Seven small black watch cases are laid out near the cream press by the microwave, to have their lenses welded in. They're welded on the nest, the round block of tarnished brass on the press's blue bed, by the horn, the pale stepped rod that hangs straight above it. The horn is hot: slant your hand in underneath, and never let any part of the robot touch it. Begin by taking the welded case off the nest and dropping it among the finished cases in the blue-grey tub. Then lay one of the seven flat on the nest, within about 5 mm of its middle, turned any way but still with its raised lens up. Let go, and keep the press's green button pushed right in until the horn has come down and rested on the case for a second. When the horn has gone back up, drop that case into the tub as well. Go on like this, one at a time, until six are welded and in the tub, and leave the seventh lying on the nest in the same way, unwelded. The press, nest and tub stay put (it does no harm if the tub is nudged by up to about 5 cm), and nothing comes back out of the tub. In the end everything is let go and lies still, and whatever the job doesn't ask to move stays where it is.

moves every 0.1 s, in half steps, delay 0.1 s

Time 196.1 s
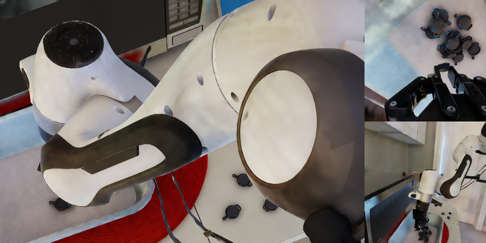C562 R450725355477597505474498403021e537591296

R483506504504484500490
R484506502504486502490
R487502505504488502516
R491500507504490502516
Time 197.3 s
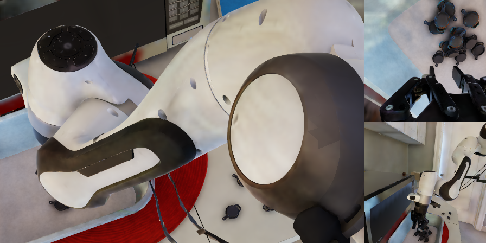C562 R448727355476597505482501402037e536593297

R497498497
hold
hold
hold
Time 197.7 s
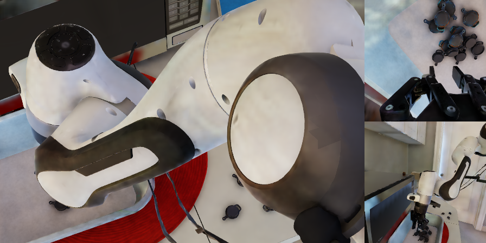C562 R447727355477597505482501402037e536593297

hold
hold
hold
hold
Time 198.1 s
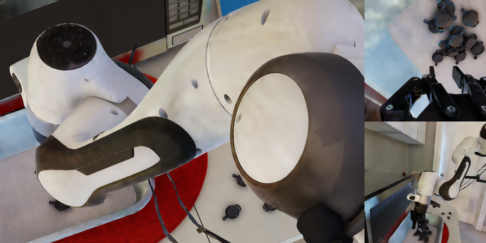C562 R447727355476597504482500402037e536594297

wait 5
R514488497502504501500
R528478496501506503500
R550456495501512507500
R569436490504516510500
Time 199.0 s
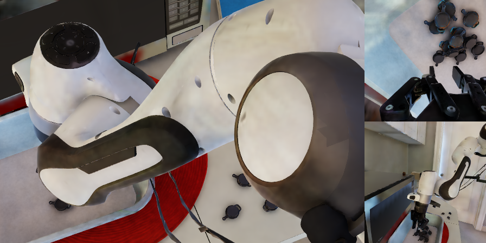C562 R448726355475597504481499402037e538593297

R595414485505522515500
R614400476506526516500
R619408469506526516500
R617422464505526513500
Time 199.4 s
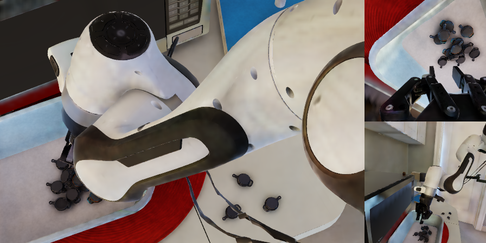C562 R460717357468595508473499404037e549587293

R609438461506526511500
R575454464503520508500
R572464467503520508500
R575470470505520509500
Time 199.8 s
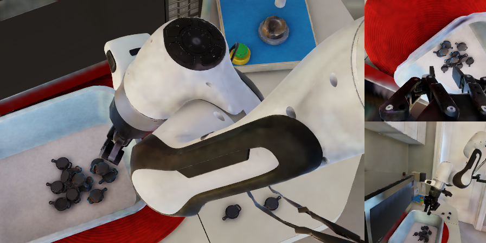C562 R475711355464592513464499407037e560579287

R587472473506522511500
R573478476505518509500
R581480477508518508500
R583482478508518508500e525464461
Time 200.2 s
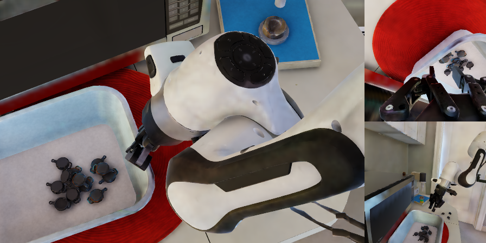C562 R486709353461590517456498410037e567576282

R593482478510518508500
R576482479508514506500
R580482479510514506500
R583482478510514508500
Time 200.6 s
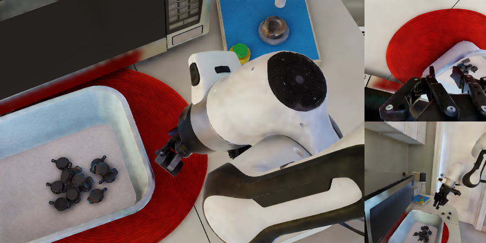C562 R497709352459588522449498414037e573575278

R593482478511514509500
R576482479510512506500
R576494479512512507500
R572506478511514509500
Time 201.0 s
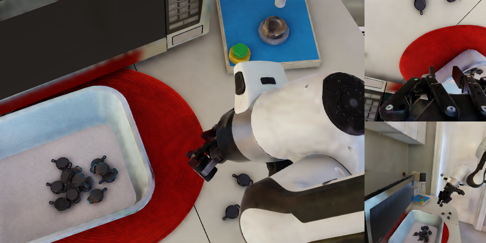C562 R510709351458586528443498418037e579574273

R578514478512516512500
R557510482511512509500
R550526484512514512500
R538540486512514512500
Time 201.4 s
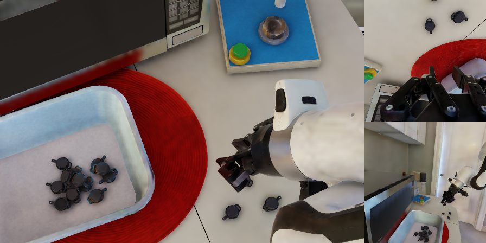C562 R521712349458584534436500423037e583576271

R531548487512514512500
R518540492509510510500
R512536498510508508500e509546521
R508530506510508506500
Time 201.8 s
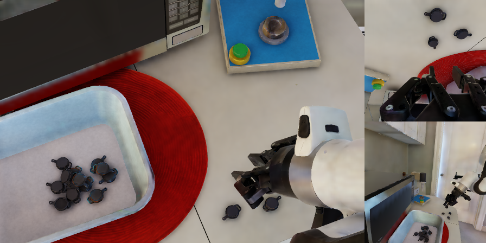C562 R527719346457581539432499427037e585581274

R510528508510508506500
R508526508508506506500
R505522509508506506500
R505514509507504503500
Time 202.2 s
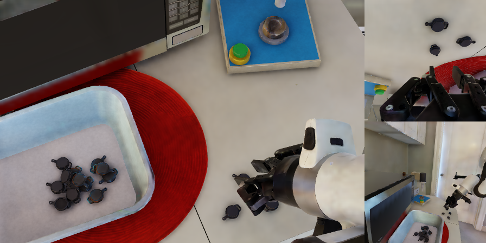C562 R528723346456579542430499429037e587586275

R505512509507504503500
R506512507507504503500e509524504
R506514507507506503500e512528503
R504512506507506503500
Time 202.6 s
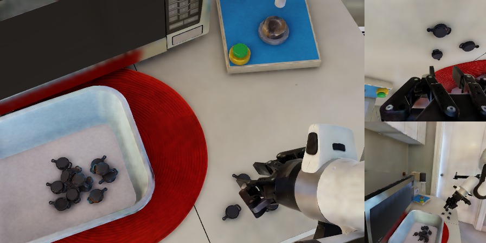C562 R530726346456579543429499430037e588590276

R500504504507504503500
R500498506507502503500
R500492506507502503500
R501490507507502503500
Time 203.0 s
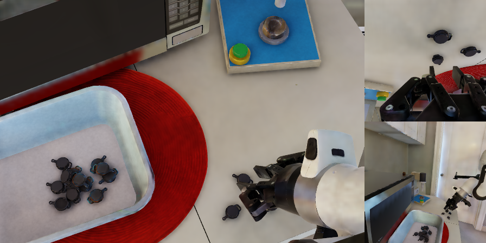C562 R530729346456578544428499430037e588592276

R501490507507504503500
R501490507507504503500
R500492504506502502500
hold
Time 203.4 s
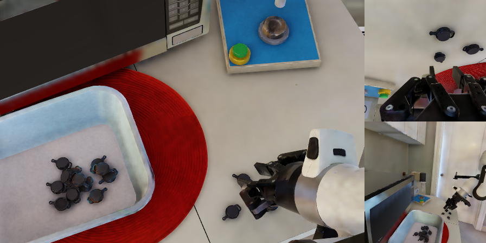C562 R530728347456577546427500431037e589592276

hold
hold
hold
R499500497
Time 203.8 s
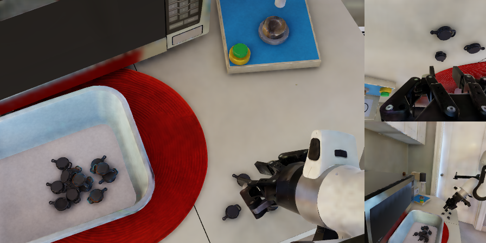C562 R530727347456576547427500431037e589593276

R499500497
R499500497
R499500497
R499500497
R499500497
R499500497
R499500497
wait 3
R495510507
R492520514
R489530521
R487538527
R490534528
R494534526e501536513
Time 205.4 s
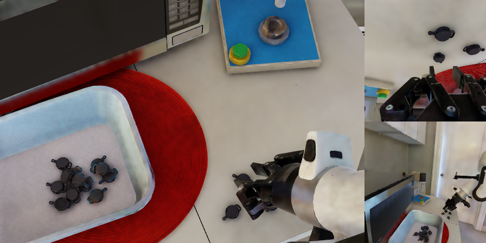C562 R528729348455576547428500431037e589595277

R497534523e503536508
R498532521
R497530518
R498524516
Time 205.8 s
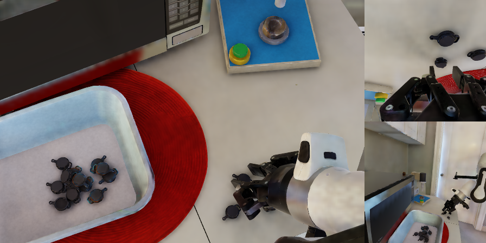C562 R528733349456576547428501431037e589599279

R498522514
R500522511
R500520511
R502520512
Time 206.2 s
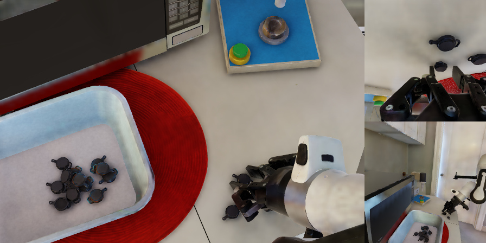C562 R527735349455576547428500430037e589601279

R504518512e508520497
R504514512e508518497
R501510513
R501510509
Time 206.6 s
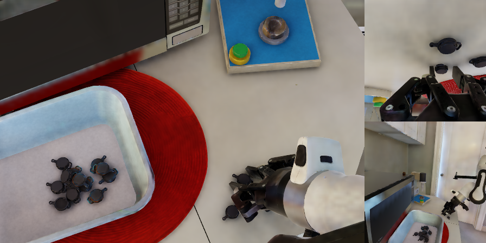C562 R527736349456576547428501430037e589602279

R501510507
R502510505
R500510504
R501510503
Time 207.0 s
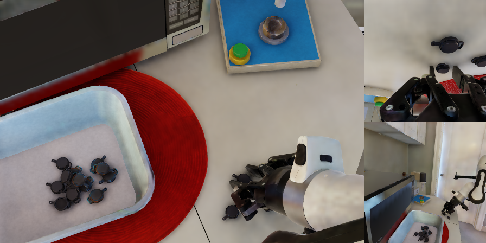C562 R527736350456576548428501431037e590603279

R501510503
R501510503
R502506501496500500494
R501502498496500500494
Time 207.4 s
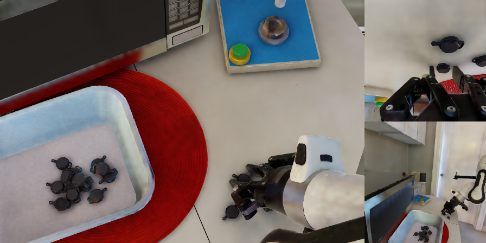C562 R527736350456576548427501431036e590603278

R503502499498500499478
R504502500498500499483
R505502498498500499486
R503502497498500499492
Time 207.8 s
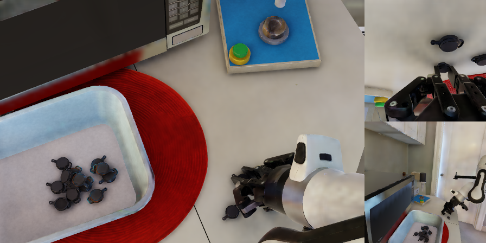C562 R527736350456576548427500431022e590603278

R503502497498500499492
R503502497498500499492
R503502497
R503502497
R503502497
R503502497
R506486502498502499490
R507470509498504499490
R513446525498510499490
R514420538498512499490
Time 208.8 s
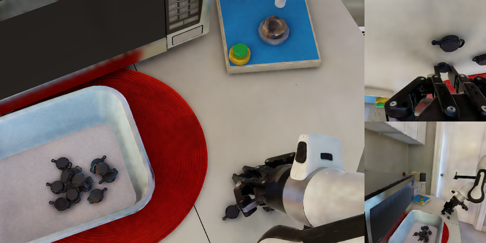C562 R528736351456576548426500433022e590602278

R517414559500518500490
R518418570500522500490
R517430570499524502490
R515446578499526502490
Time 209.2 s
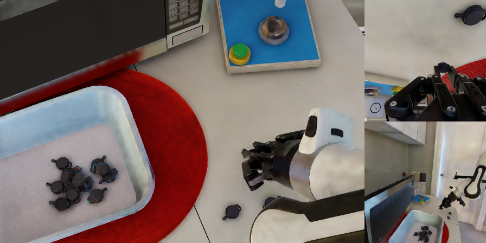C562 R532728360461576552421501439022e589597278

R515456589499528502490
R515462599500530500490
R515464606502530501490
R515464610504530502490e439488538
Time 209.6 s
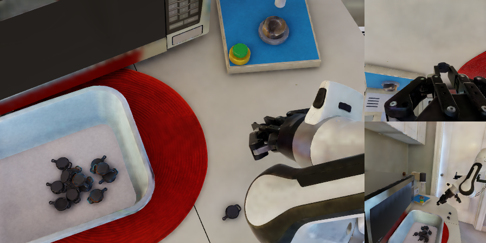C562 R536724371468576556413500450022e584594281

R518464609504532502490
R522466609504532502490
R519468610504532502490
R519470610504530502490
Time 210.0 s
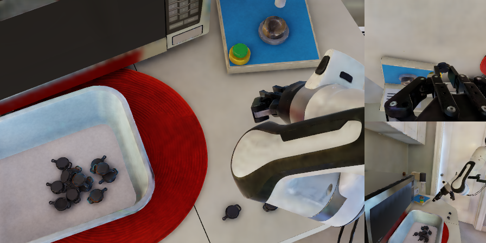C562 R540721385476575561407500464022e577594285

R519470612506530502490
R518470614506532502490
R515472606506530502490
R509480603506526502490
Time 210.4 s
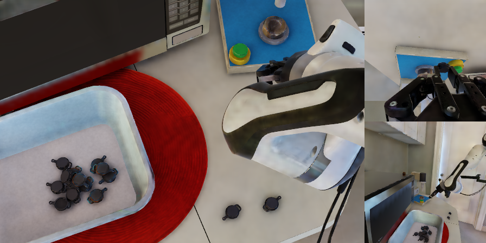C562 R545719398485575564403500478022e569594290

R505484604506524500490
R500496600506520500490
R495504595506516500490
R489504573506510502490
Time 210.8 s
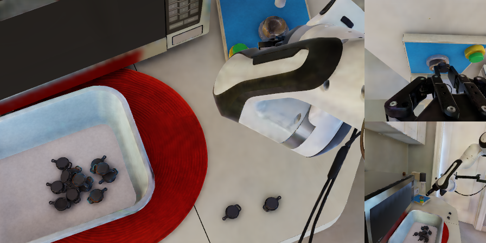C562 R548718410493575566401501488022e561597294

R488508566507506503490
R488510560506504502490
R489510558506504502490
R486504548506504500490
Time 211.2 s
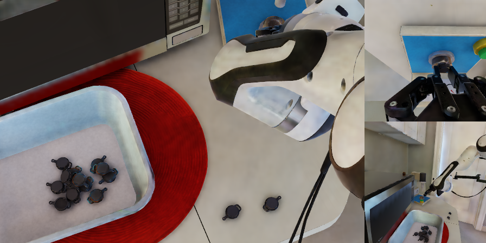C562 R548720416493575566401500490022e557602296

R482500544506504500490
R481500540506504500490
R480498537506504500490
R483498536
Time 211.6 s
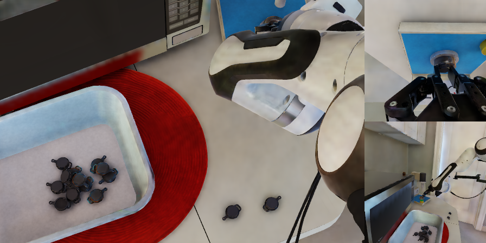C562 R548723420494575566400501490022e555606298

R482500534
R483500532
R483500530
R483496525
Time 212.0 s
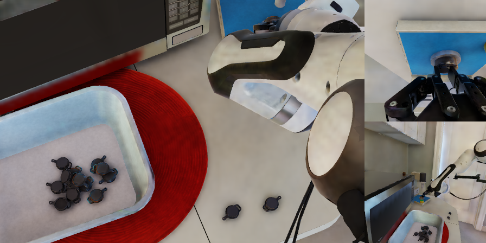C562 R548724422494574567400501490022e554609298

R484492524
R483494519
R482494516
R482492516
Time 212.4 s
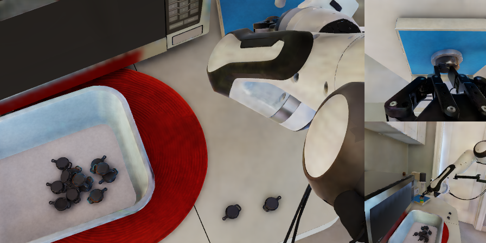C562 R548725423494574567400501491022e554611298

R483494515
R484494513
R487494510
R495494507
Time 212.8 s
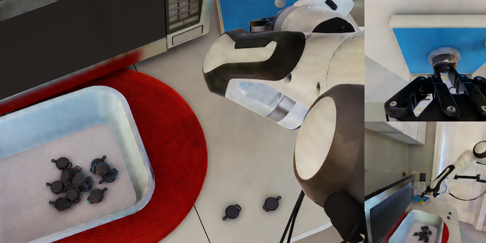C562 R546725425494574568400500492022e552611299

R503494503
R506494500
R505496498
R503498497
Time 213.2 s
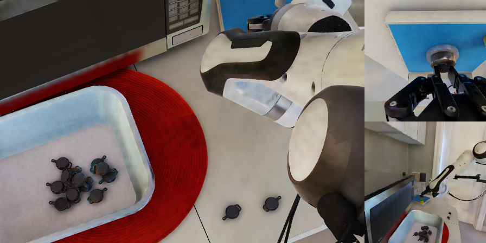C562 R546724426495573568400500492022e551612299

hold
hold
hold
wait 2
R497498497
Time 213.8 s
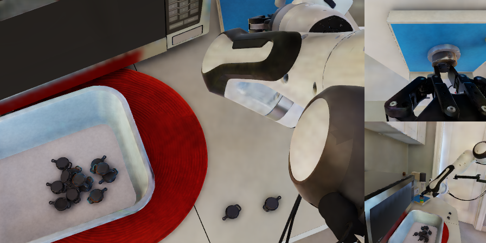C562 R547724426495573568400501492022e551612299

R497500497
R495500496
R495500496
R497500497
hold
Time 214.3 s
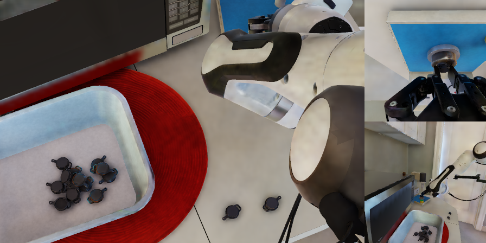C562 R546724425495573568400501492022e551612299

hold
hold
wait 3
R500498500498498499516
R500498500498498499516
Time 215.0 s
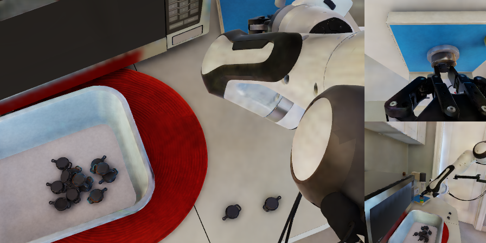C562 R546724425495573568400500492022e552612299

R500498500498498499516
R500498500498500499507
hold
hold
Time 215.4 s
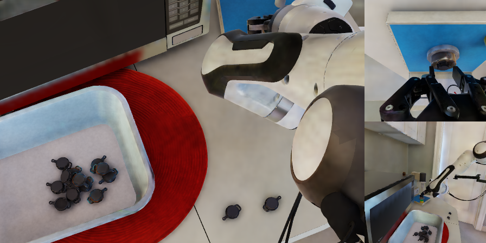C562 R546724425495573568400501492038e552612299

hold
hold
hold
R499504497
R499504497
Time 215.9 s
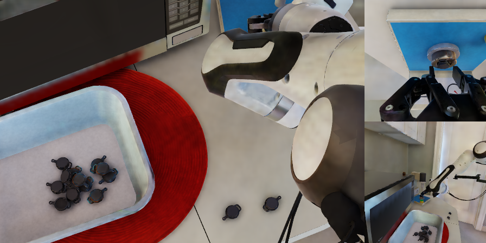C562 R546723426495573568400501492038e552611299

R500494489
R501484483
R501472470497500501500
R504466458496500500500
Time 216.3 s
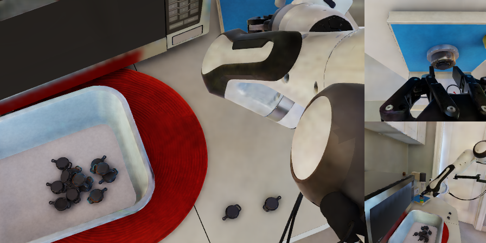C562 R546723424495573568400501491038e552609299

R498460443491500501500
R490456429487500501500
R464470435483498499462
R446484447483498499462
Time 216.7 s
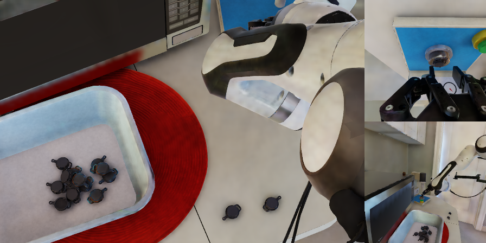C562 R545719418494576564400501490036e551601298

R437496465483498499465
R446500480489498500475
R453504489491498501485
R464506494493498501495
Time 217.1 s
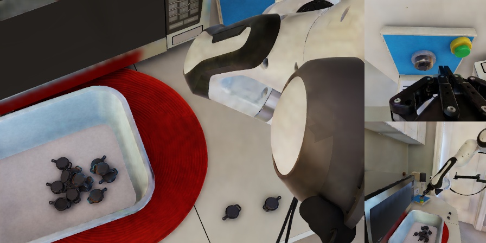C562 R538718413494581558401501488003e545594297

R469506496493500501500
R472504499494500500500
R471504501
R475502503
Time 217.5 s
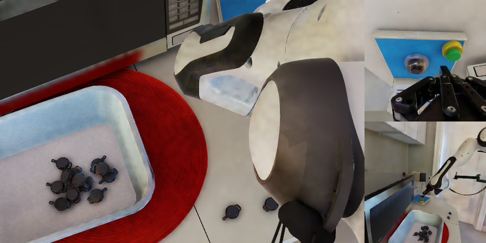C562 R534719412494583555401501488000e541593297

R474502505497500501500
R474504505
R474504505495498502500
R475502507
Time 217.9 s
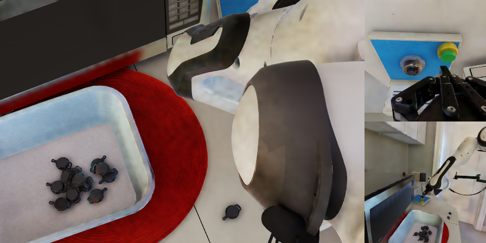C562 R532719411494584553401501487000e538592297

R479500509
R485498511
R486500512
R486500512
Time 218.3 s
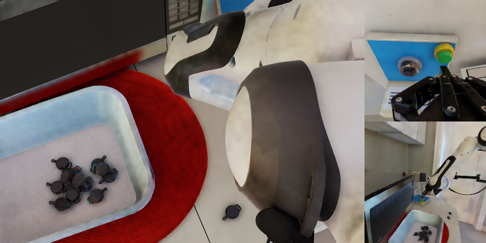C562 R531719410494585552401501487000e537592296

R486502512
R486500512
R491502511
R496504509
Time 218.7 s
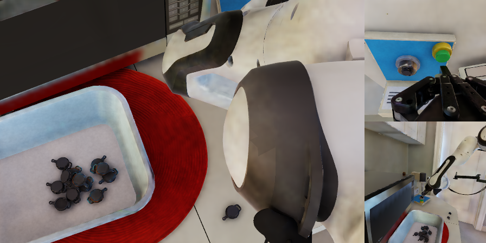C562 R529719411493585552401500487000e537592296

R500506506
R502508505
R501508503
R501508503
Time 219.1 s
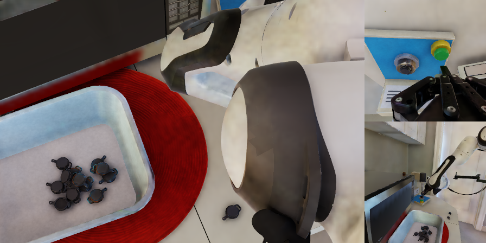C562 R529719411493585552401500487000e537592297

R501504503
hold
hold
hold
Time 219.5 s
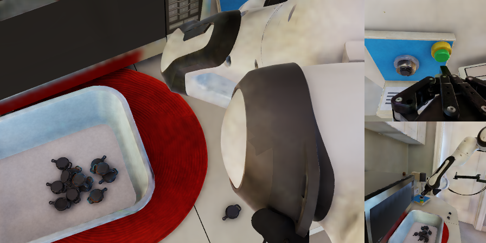C562 R529720412493585552401500487000e537593297

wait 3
R502512501
R500526504
R500532504
R500532506
R501528509
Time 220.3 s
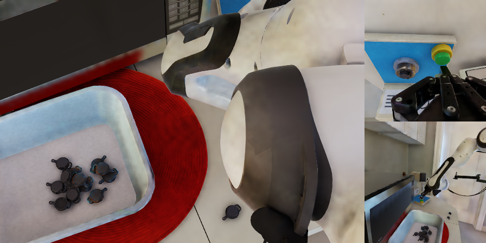C562 R529722412493586551401500487000e537595297

R501522509
R499518508
R500518506
R498522504
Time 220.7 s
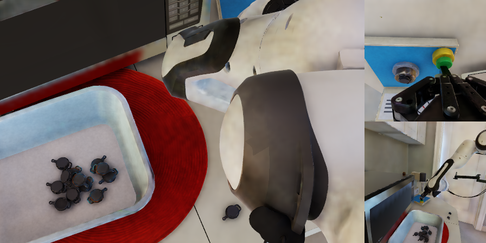C562 R529725412493585552401500487000e537597298

R498528499
R499536493
R498542484
R498550478
